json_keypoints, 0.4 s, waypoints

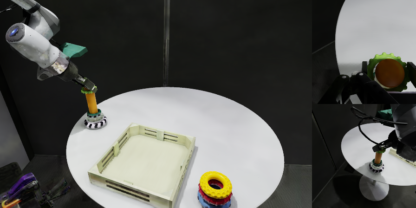R 534 296 180, 64 10 -77, 13 -99 -2, 64. Camera 175 -487 548, 61 63 -48, 72 -70 0
{"arm": {"points": [458.0, 283.9, 271.8, 528.8, 337.0, 180.6, 539.9, 254.2, 179.4]}}

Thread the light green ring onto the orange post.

{"arm": {"points": [455.6, 282.4, 215.1, 529.2, 313.5, 122.9, 534.8, 270.0, 123.1]}}
